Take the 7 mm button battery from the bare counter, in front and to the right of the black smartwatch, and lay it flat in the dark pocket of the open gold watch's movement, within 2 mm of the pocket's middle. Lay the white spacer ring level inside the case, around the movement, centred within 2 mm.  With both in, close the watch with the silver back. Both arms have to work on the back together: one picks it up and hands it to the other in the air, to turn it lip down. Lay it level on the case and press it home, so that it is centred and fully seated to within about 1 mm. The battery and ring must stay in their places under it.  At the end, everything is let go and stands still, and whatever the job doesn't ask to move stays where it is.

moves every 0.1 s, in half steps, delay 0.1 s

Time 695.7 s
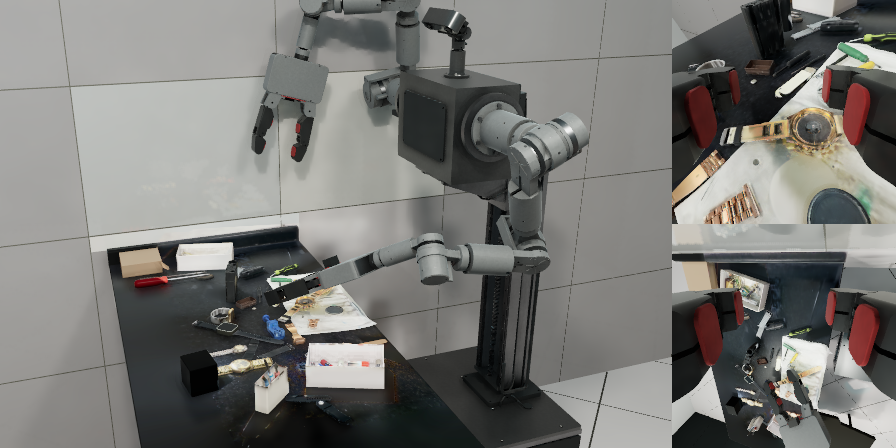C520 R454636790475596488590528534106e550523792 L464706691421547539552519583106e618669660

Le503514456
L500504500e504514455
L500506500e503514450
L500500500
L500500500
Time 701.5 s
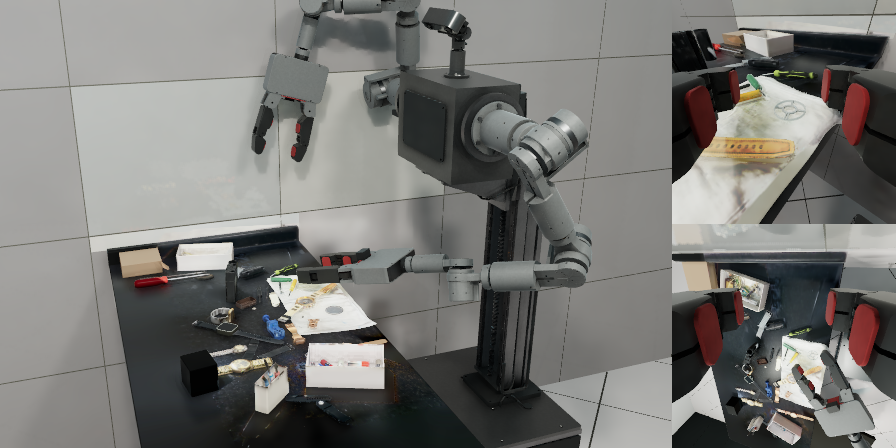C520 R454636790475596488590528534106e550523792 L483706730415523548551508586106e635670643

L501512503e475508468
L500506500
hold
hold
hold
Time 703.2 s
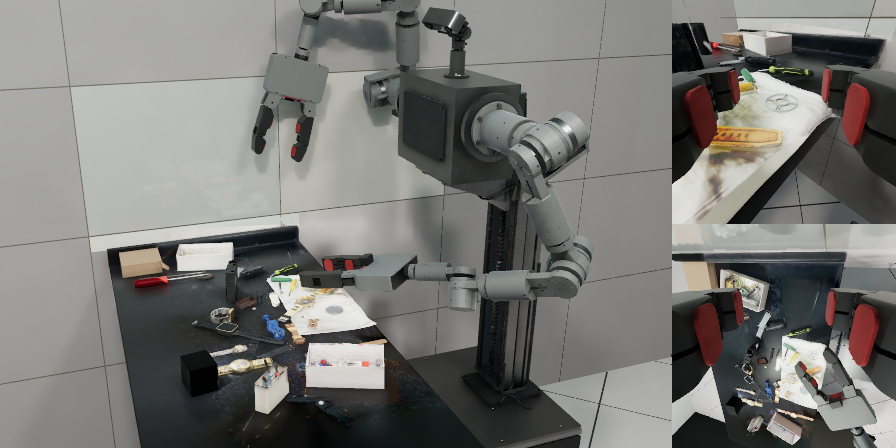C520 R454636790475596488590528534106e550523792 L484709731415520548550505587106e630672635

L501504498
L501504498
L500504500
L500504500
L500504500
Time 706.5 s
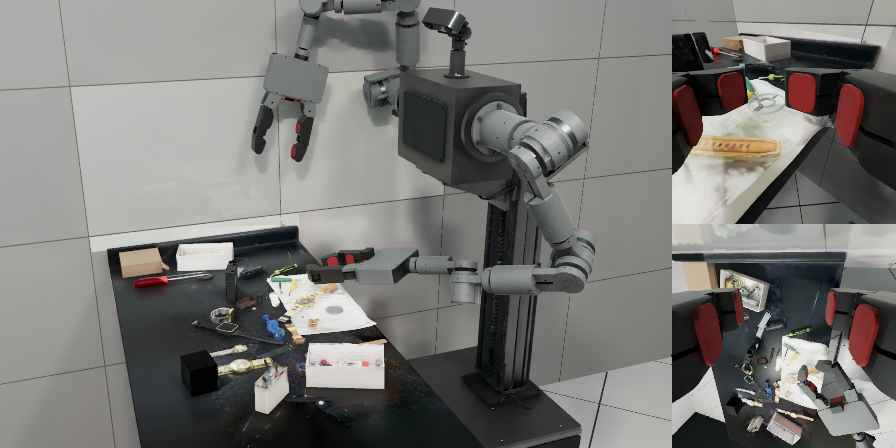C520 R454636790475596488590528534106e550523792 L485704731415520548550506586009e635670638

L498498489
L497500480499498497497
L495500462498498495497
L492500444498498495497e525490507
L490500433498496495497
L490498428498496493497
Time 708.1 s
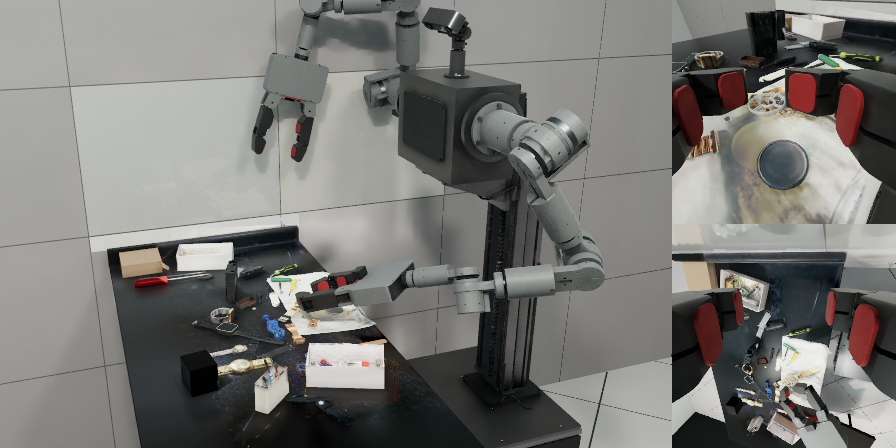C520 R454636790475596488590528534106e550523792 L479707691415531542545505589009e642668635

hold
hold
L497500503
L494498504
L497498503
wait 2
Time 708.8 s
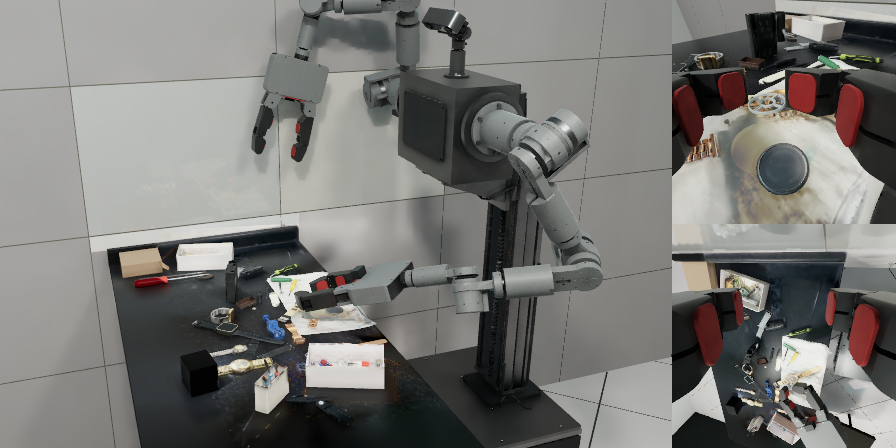C520 R454636790475596488590528534106e550523792 L478706691415531542545505589009e641668636

hold
L500500500500500500540
L500500500500500500540
L500500500500500500540
L500498500500500500540
L500498500500500500540
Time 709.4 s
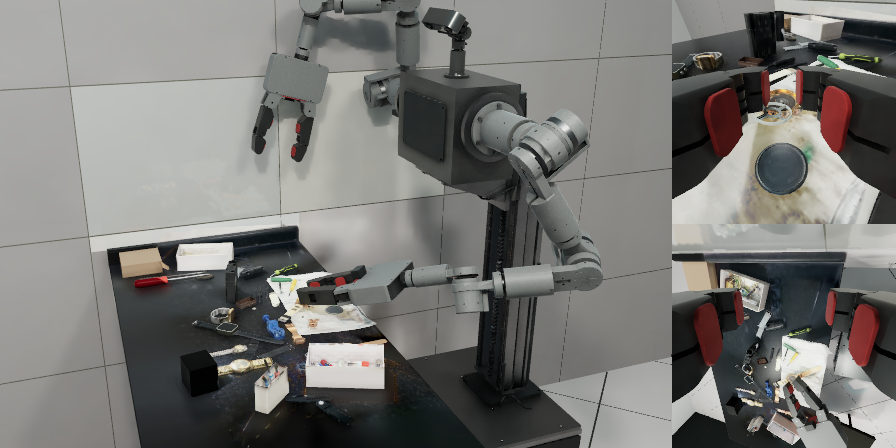C520 R454636790475596488590528534106e550523792 L479706692415531542546505589069e641668636

L500496500500500500525
L501488498500500500515
L500480500
L500478500
L500478500
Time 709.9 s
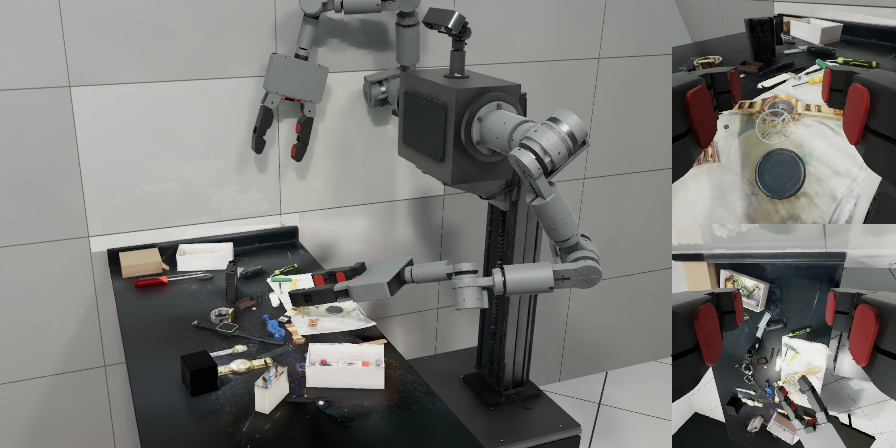C520 R454636790475596488590528534106e550523792 L478704692415531542546505589106e641667639

L500478500
L500480500
L500490500
hold
hold
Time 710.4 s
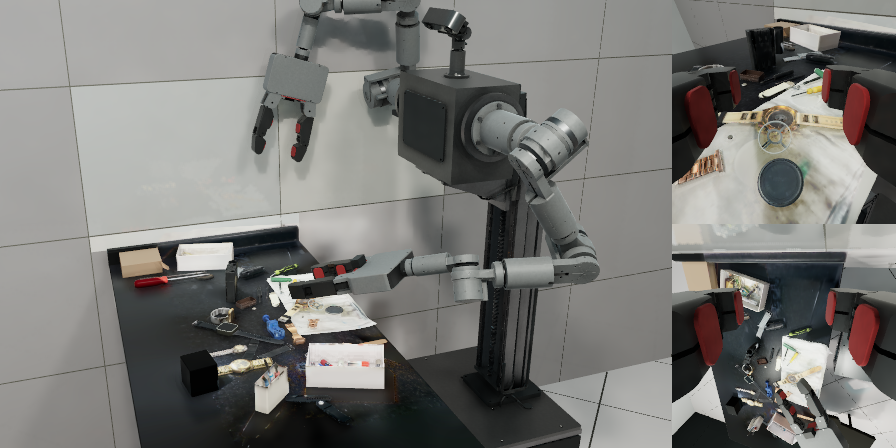C520 R454636790475596488590528534106e550523792 L478699692415531542546505589106e641667642

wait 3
L503504497501502503500
L506506494503506503500
L513508488504512508500
L516512485505516510500
L519522477507518509500
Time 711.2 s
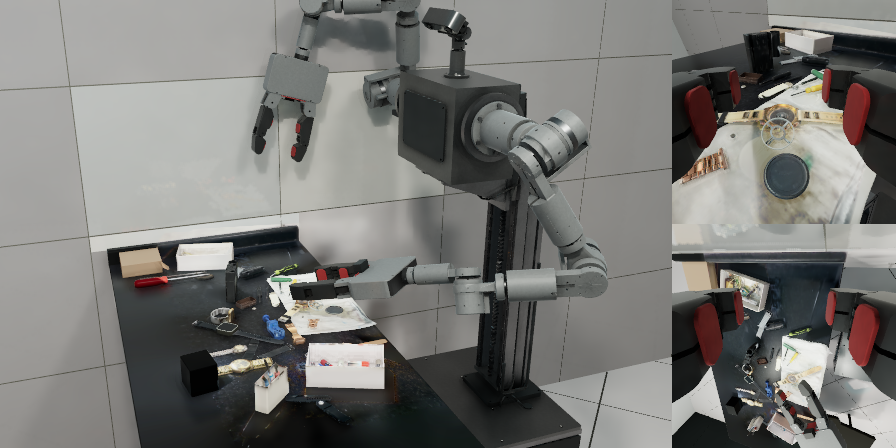C520 R454636790475596488590528534106e550523792 L480700691416526548551506586106e641668626

L523528472511520510500e501504532
L519518477511514510500e498506542
L511512487508506507500
L506514494
L501510496
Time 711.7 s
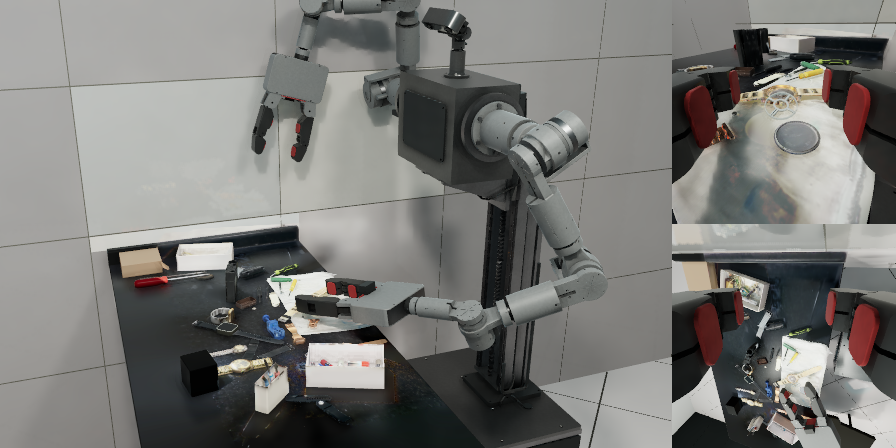C520 R454636790475596488590528534106e550523792 L485706687422517560561506579106e639668623

L501508498
hold
hold
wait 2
L500502500
L500504500
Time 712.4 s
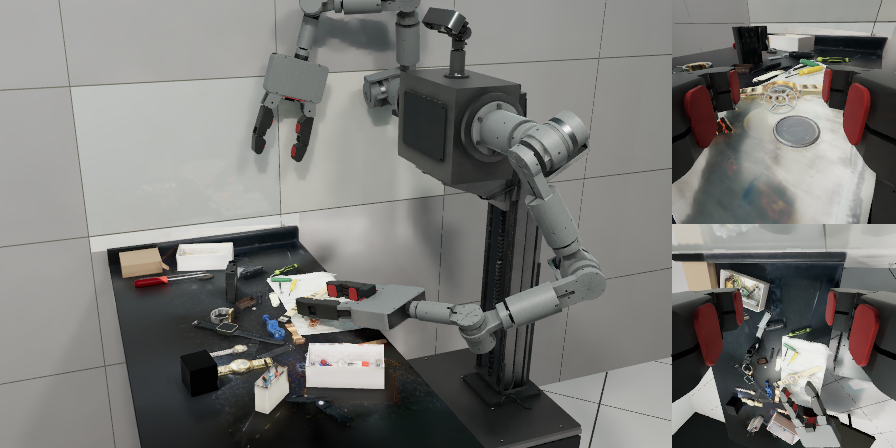C520 R454636790475596488590528534106e550523792 L486708686422517560561505579106e638668624

L503506499
L503506499
L500506500
L500506500
hold
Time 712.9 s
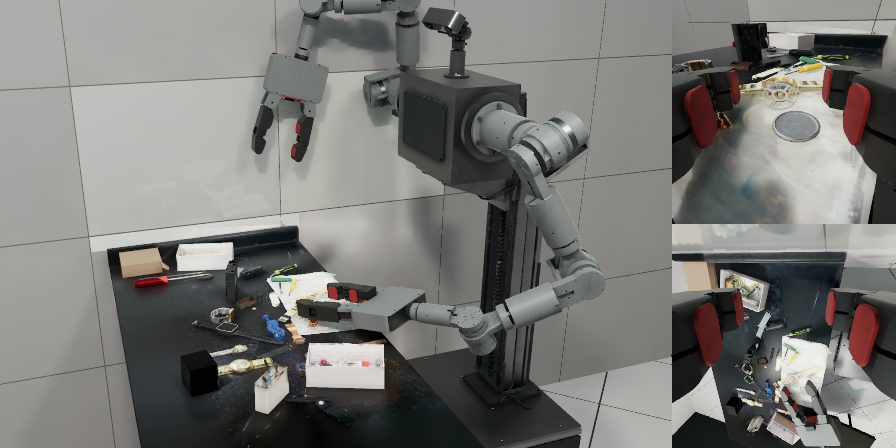C520 R454636790475596488590528534106e550523792 L486709686422517560561505579106e638668625

hold
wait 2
L500500500500500500460
L500502500500500500460
L500502500500500500460
L498502499500500500460
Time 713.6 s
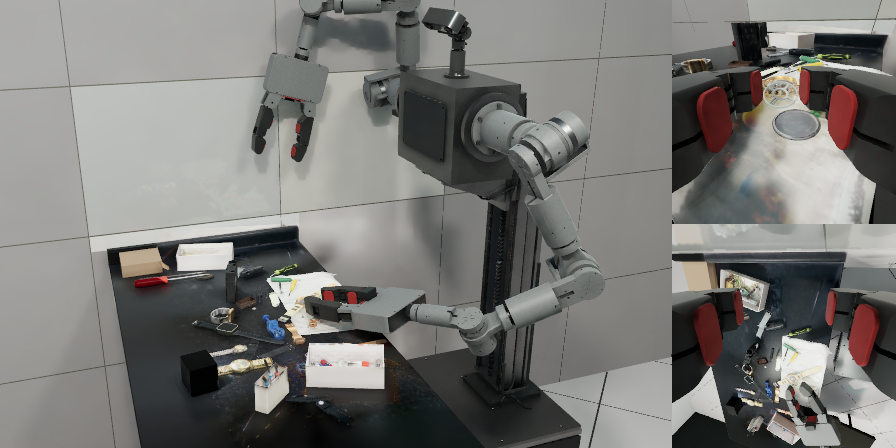C520 R454636790475596488590528534106e550523792 L486710686422517560561505579051e638668625

L500502500500500500465
L500500500500500500490
hold
hold
L500498500
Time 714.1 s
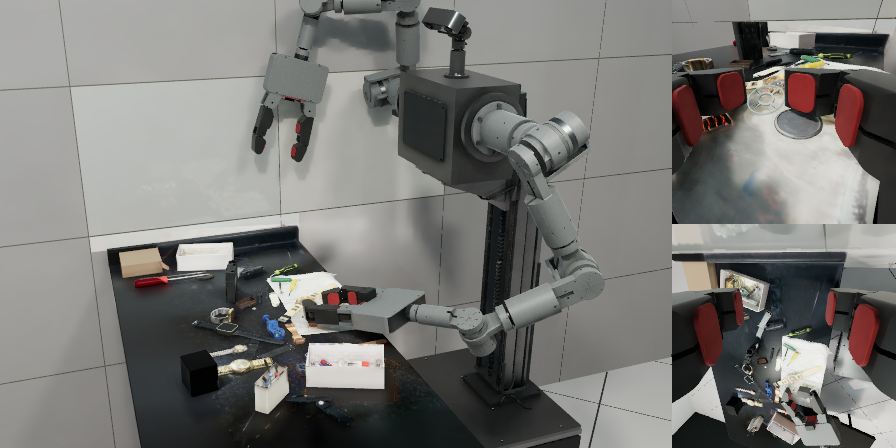C520 R454636790475596488590528534106e550523792 L486710686422517560561506579010e638668625

L500494500
L497484503
L494474506499500497497
L485480514496498494497
L478490520493498491497
L474498525490498488497e460492403
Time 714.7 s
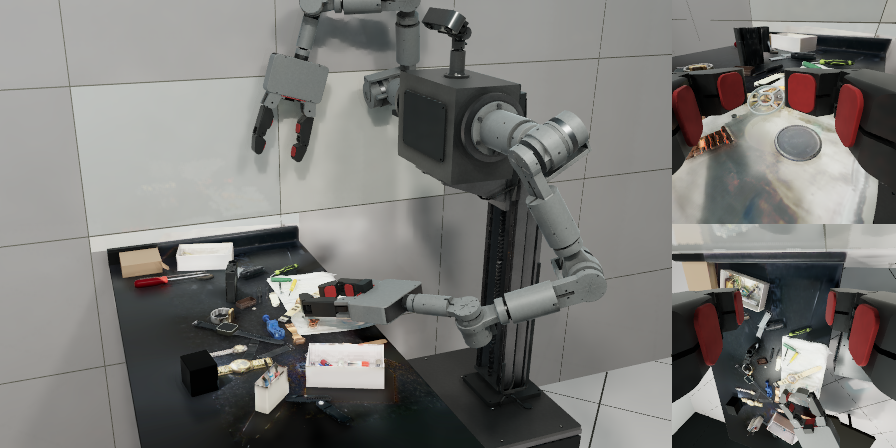C520 R454636790475596488590528534106e550523792 L483706688422521559560504580010e637668620

L470502525488496487497
L473502522489498490497
L470496519488498492497e476526566
L476506513488498492497e493530591
L488512504492498493497
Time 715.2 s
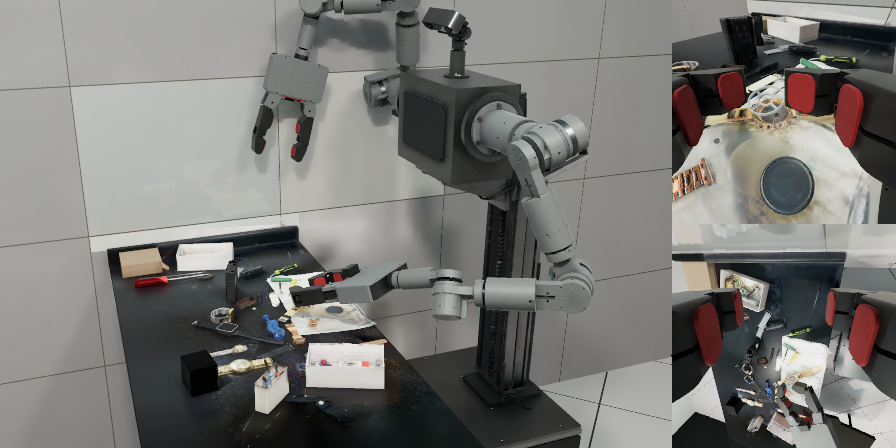C520 R454636790475596488590528534106e550523792 L476704695424533556560504580010e626668609

L495504502
L500502500
L500498500
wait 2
L499504497
L499506496
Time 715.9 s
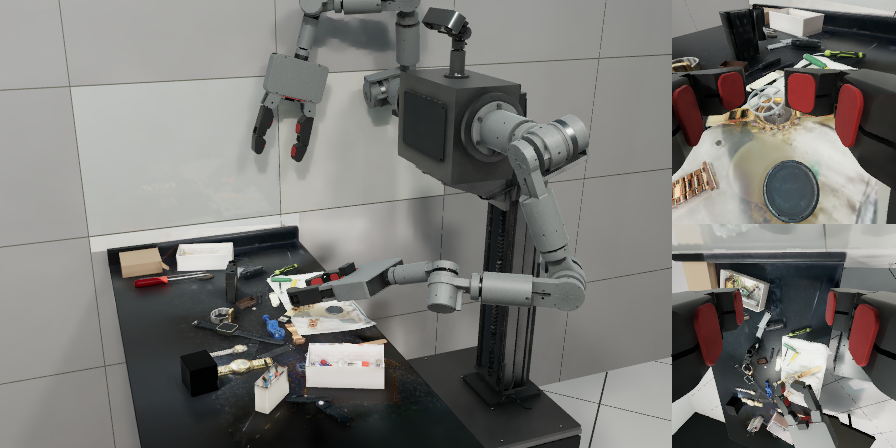C520 R454636790475596488590528534106e550523792 L475706695424536554559505580011e625670616

L499506496
L497508497
L497504497
L499502497
hold
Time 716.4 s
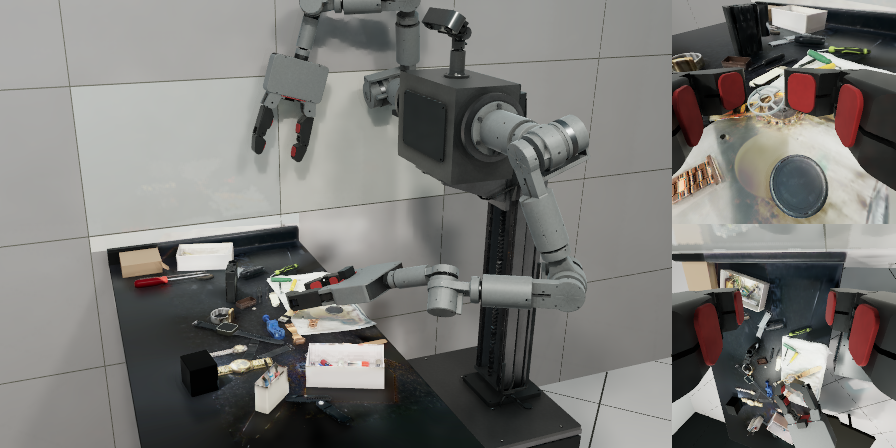C520 R454636790475596488590528534106e550523792 L475708694424536554559505581011e625670614

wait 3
L503498503
L504496506
L510494501500500500540
L515494495500500500540
L513494494500500500540
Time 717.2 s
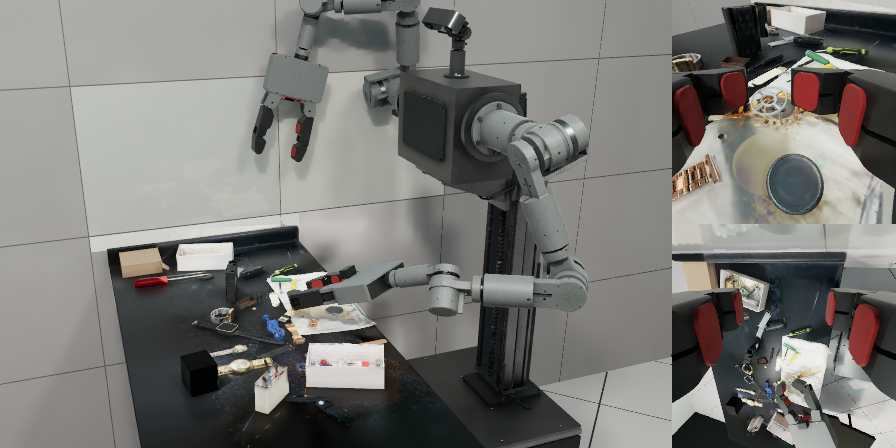C520 R454636790475596488590528534106e550523792 L476707694424536554559505581035e626670614

L508494494500500500540
L505490498500500500540
L503488499500500500525
L501484498500500500512
L500480500
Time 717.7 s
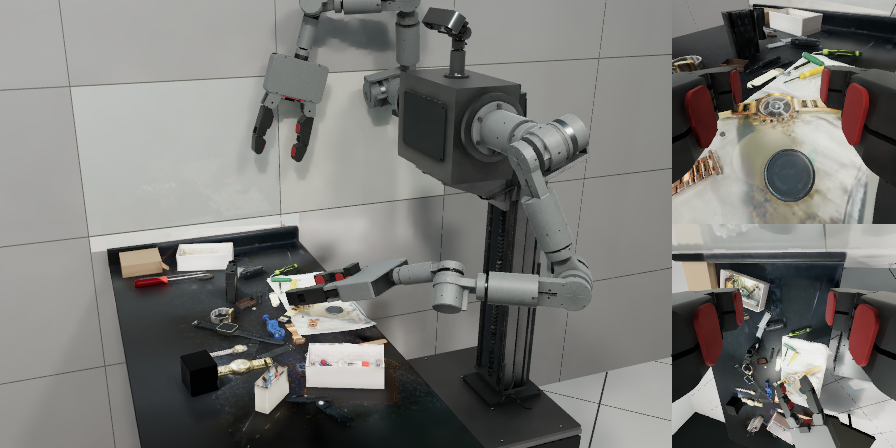C520 R454636790475596488590528534106e550523792 L478705694424536554559505580106e628669614

L500482500
L500486500
L500492500
hold
hold
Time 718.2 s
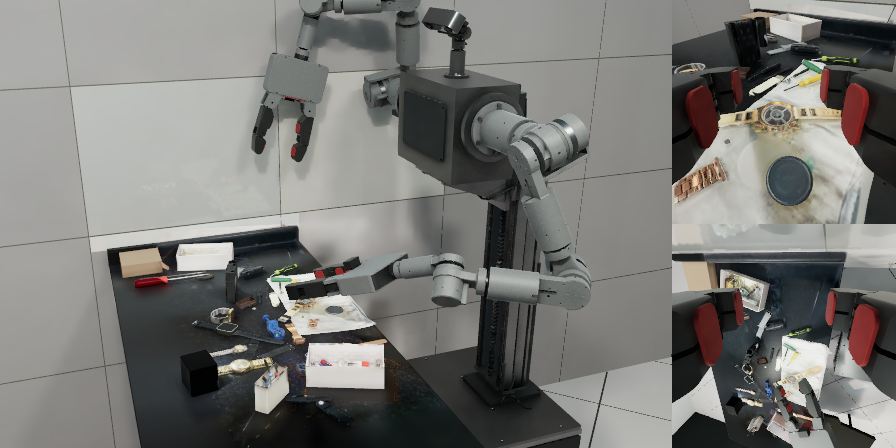C520 R454636790475596488590528534106e550523792 L478701694424536554559505580106e629670616

hold
L506502489499496502500
L512502479499494504500
L523504453495488509500
L532506433491480514500
L541510426491478514500
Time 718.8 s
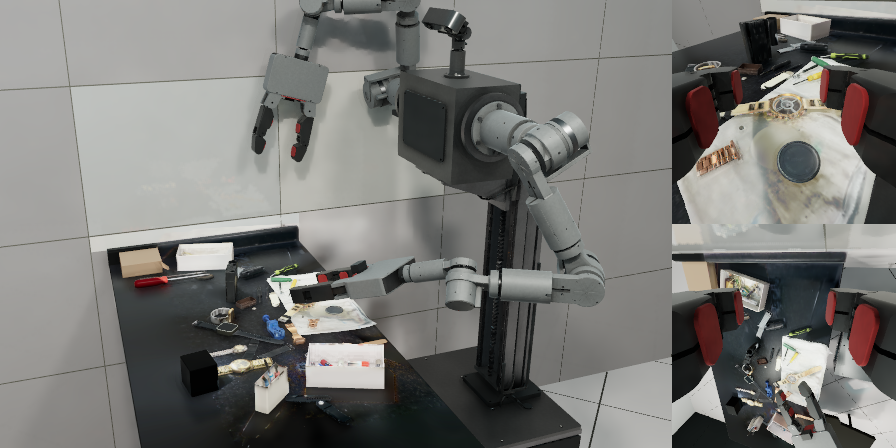C520 R454636790475596488590528534106e550523792 L481702686418533547553510584106e637666614

L544512420493480514500
L536516428495486509500
L532520441497494503500e498458410
L520516462e485470422
L511512476
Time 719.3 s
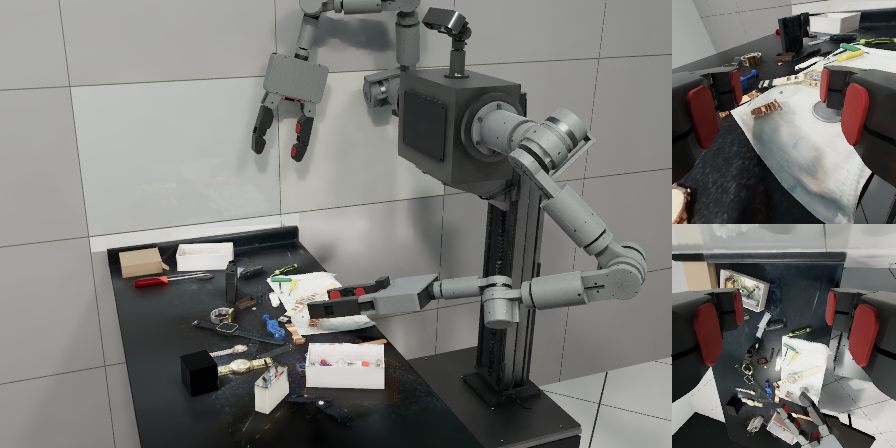C520 R454636790475596488590528534106e550523792 L491705668411528535541519589106e648656600

L504504489
hold
hold
hold
L500502500
L500504500
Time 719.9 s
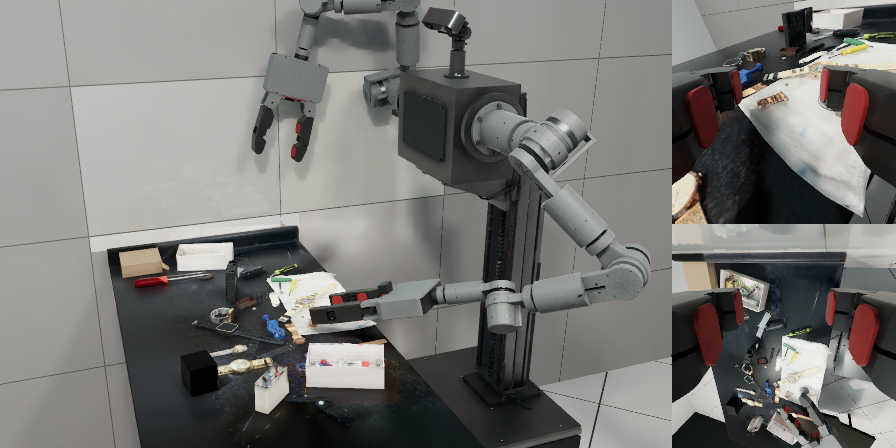C520 R454636790475596488590528534106e550523792 L491706666410528535540519590106e647653594

L499504502
L499504502
L500504500
L500504500
L500504500
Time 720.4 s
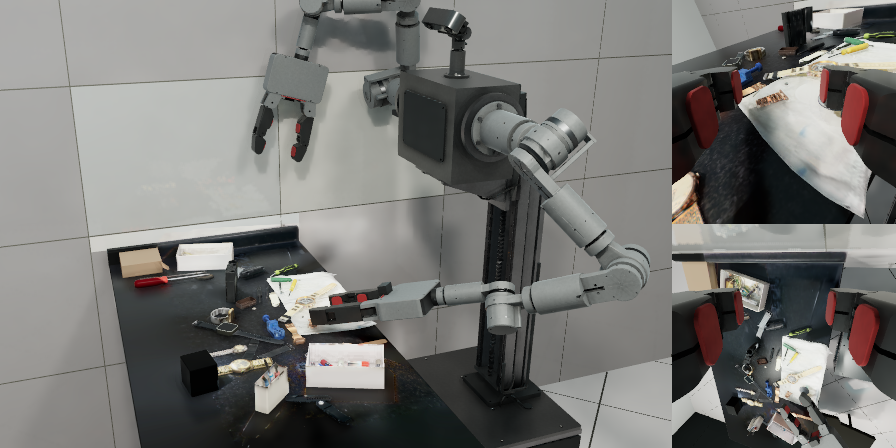C520 R454636790475596488590528534106e550523792 L491706666410528535540519590106e646654594

L500506500
L500506500
L500504500
L500504500
L499504502e489500490
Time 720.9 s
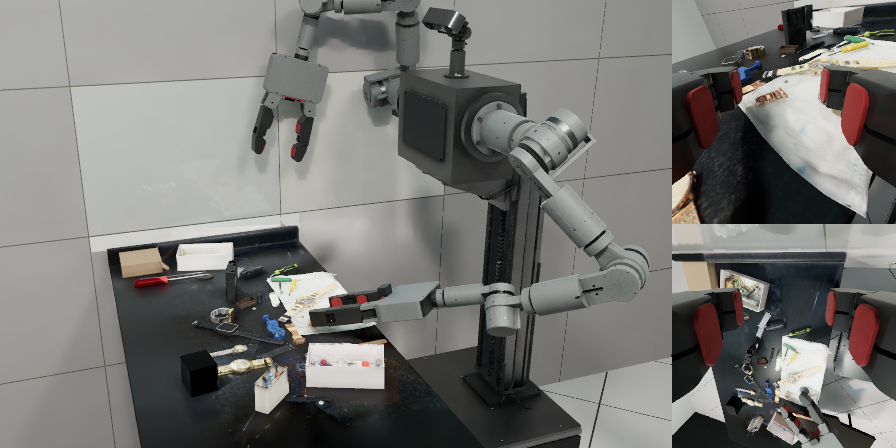C520 R454636790475596488590528534106e550523792 L491707666410528535540518590106e645654593

L499506502e489500490
L500506500
L500500500
hold
hold
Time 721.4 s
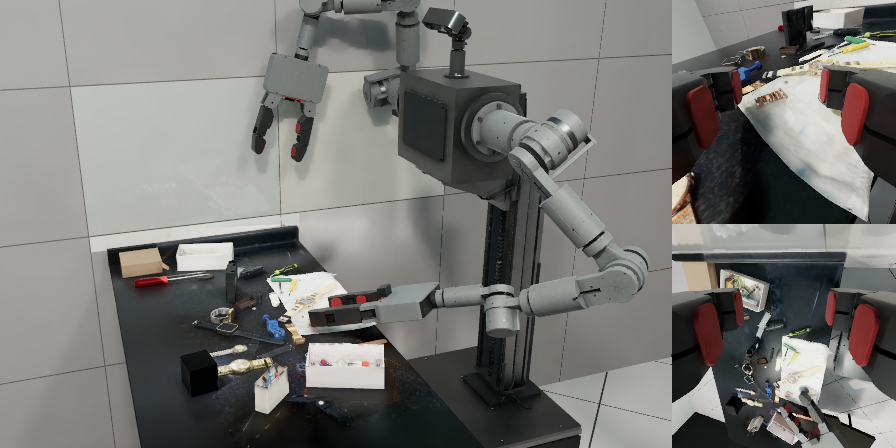C520 R454636790475596488590528534106e550523792 L491707666410527535540519590106e644654592

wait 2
L504502501
L508502503
L520502505
L529502508
L534502512
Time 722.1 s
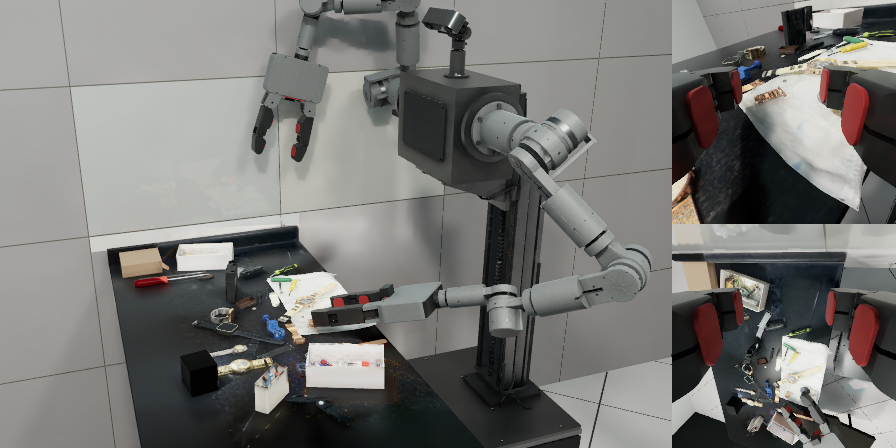C520 R454636790475596488590528534106e550523792 L493707667410527534540518590106e645653592

L536502513
L536500513e508486488
L536500513e505486485
L531502507
L527502508
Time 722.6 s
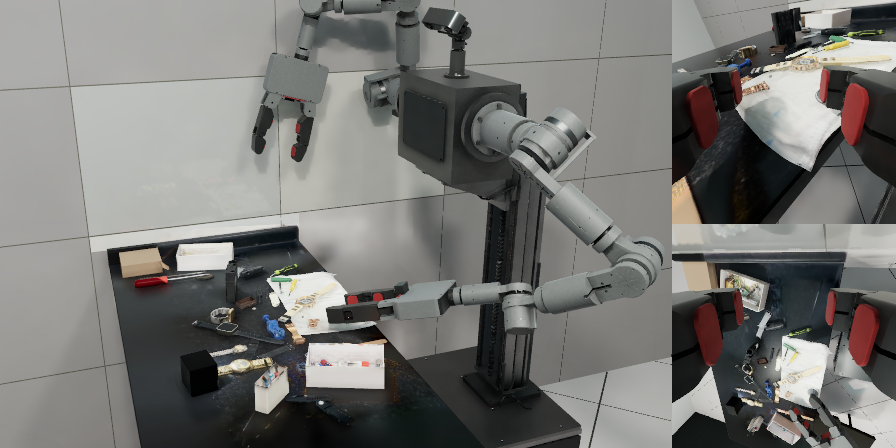C520 R454636790475596488590528534106e550523792 L502708670410527534540519590106e648650590

L517500506
L511500504
L506500502
hold
hold
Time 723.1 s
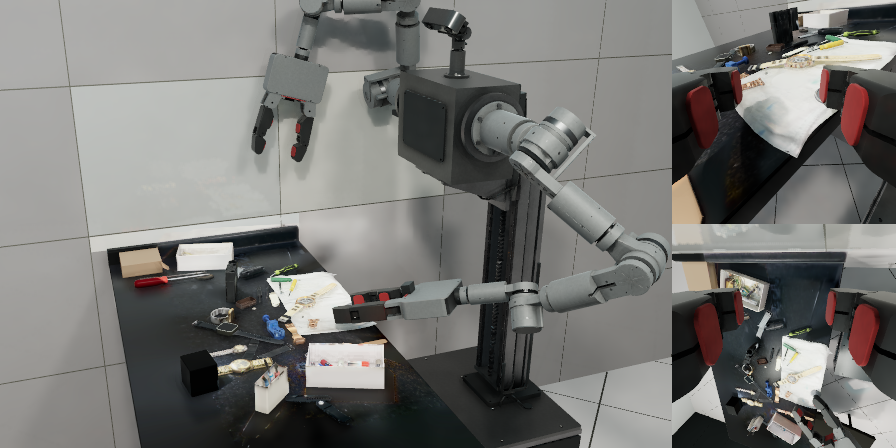C520 R454636790475596488590528534106e550523792 L506708671410527534540518590106e650648590

hold
L504502501
L509500503
L511500504
L511502504
L506500502
L504500501
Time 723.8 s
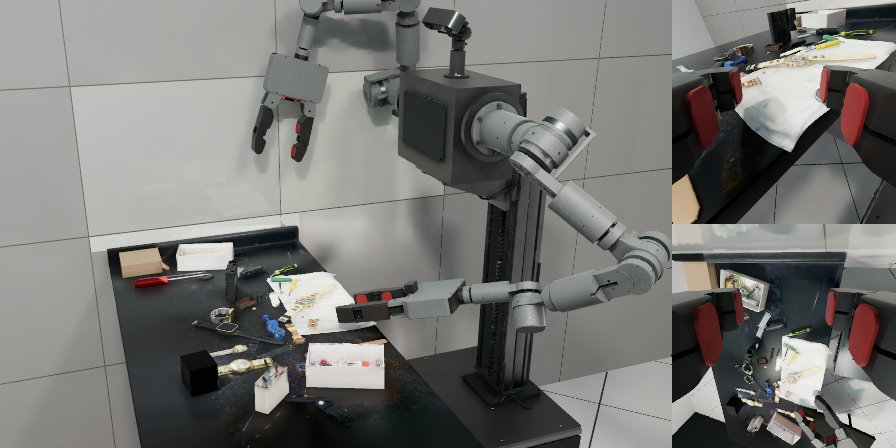C520 R454636790475596488590528534106e550523792 L508708671410527534540518590106e651648590

Le491500490
Le491500490
hold
hold
hold
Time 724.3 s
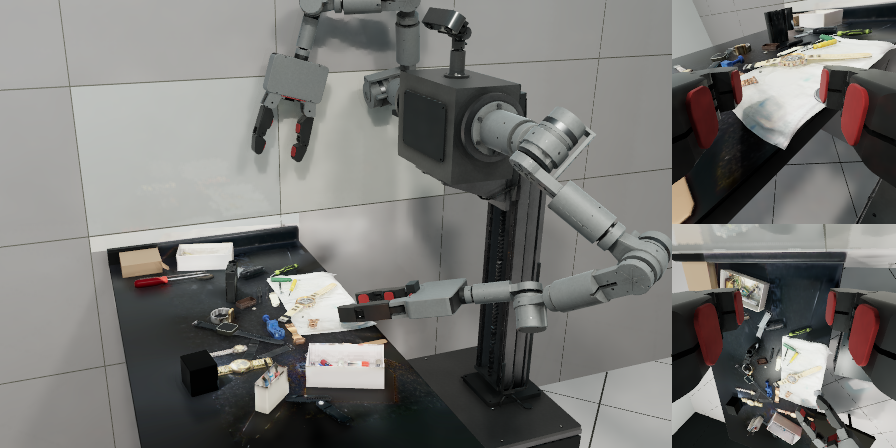C520 R454636790475596488590528534106e550523792 L509708673410527535540518590106e650648589

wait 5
L496496499
L494494498
L494490500
L491484501
L482482527499514497500
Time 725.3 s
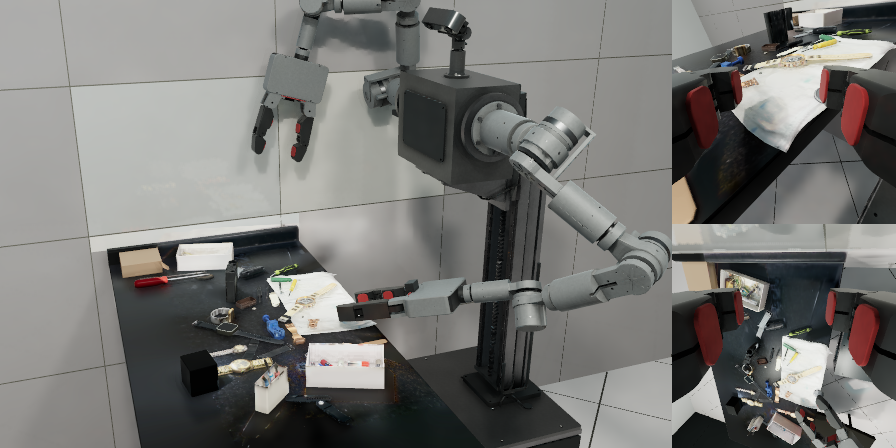C520 R454636790475596488590528534106e550523792 L508707673411528535541519589106e649648588

L474480554498530493500e436496447
L464474576496544492500e408500442
L457470591495552490500
L454466594493554489500
L456462595493554491500e315508466
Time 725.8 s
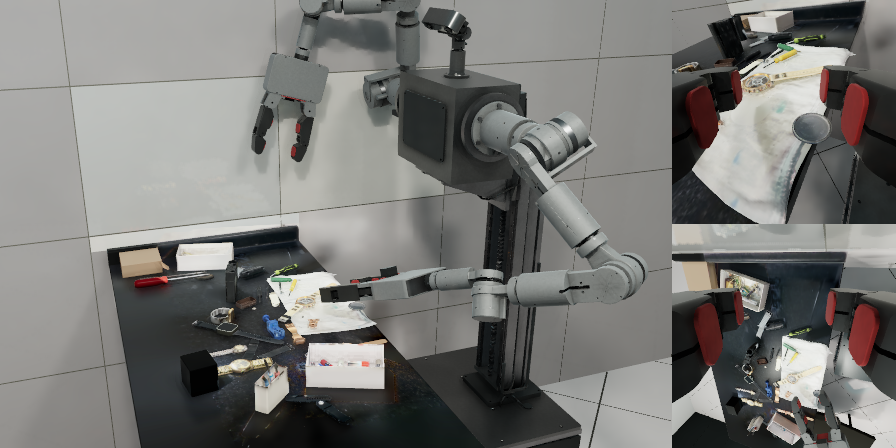C520 R454636790475596488590528534106e550523792 L500702691431536562571518568106e633650581

L475472563489546507500e360490469
L495476538490536522500
L523488513489526536500
L541494491489520547500
L549500488489518549500
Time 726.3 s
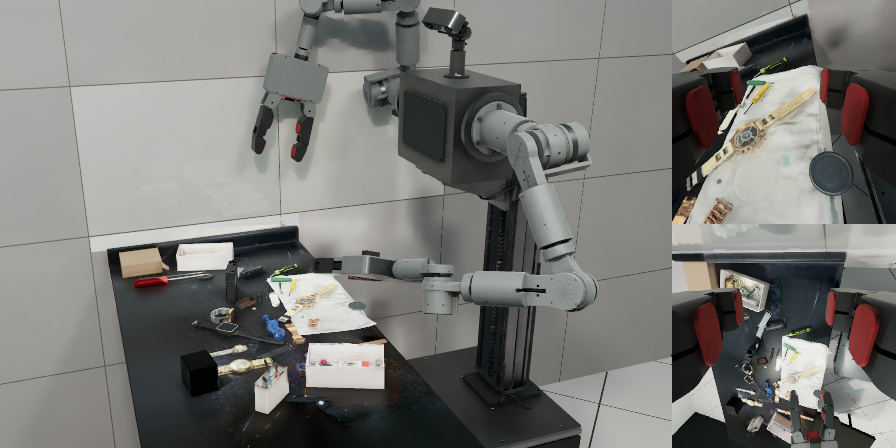C520 R454636790475596488590528534106e550523792 L498696702449534579584541536106e615654582

L550502486489518549500e575522552
L550502486489518549500e556516546
L548500485489518549500
L547498487491518550500
L547498487489520549500
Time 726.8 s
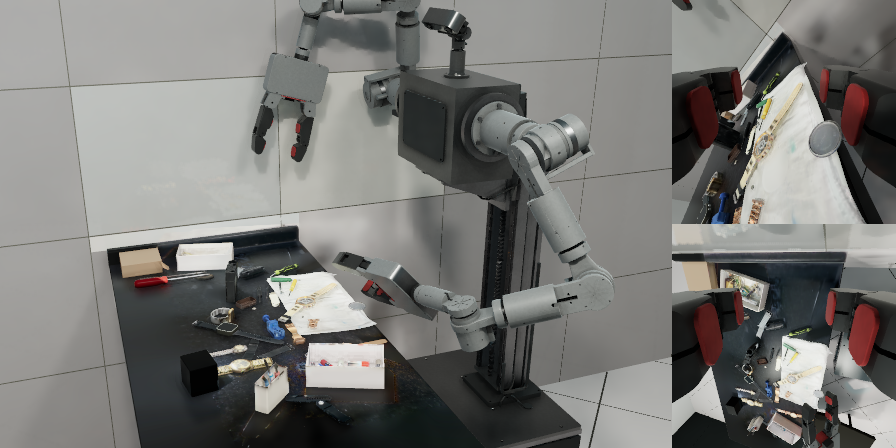C520 R454636790475596488590528534106e550523792 L512697698452520585558580515106e632660595

L546502485488518551500
L546504485488518551500
L537536492490510552500e489514524
L528564499492502552500e483524541
L515570501494496540500
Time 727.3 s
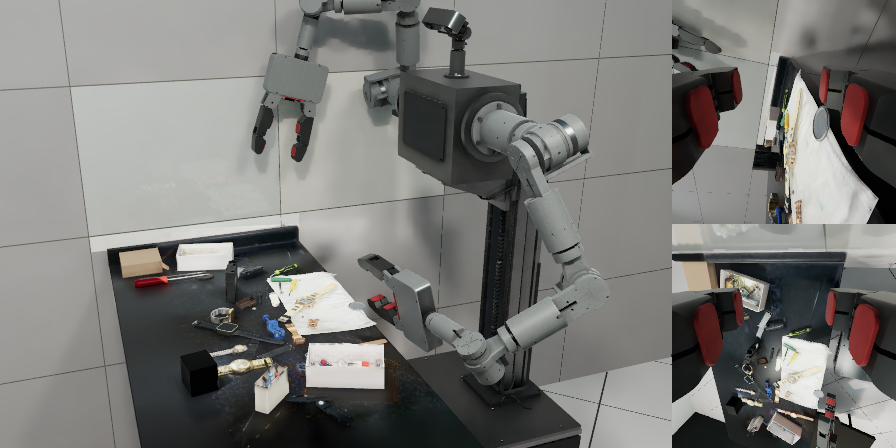C520 R454636790475596488590528534106e550523792 L523703694457507590514599499106e631664602

L504564501497496531500
L492544499498498516500
L486520497
L491508497
L496502499
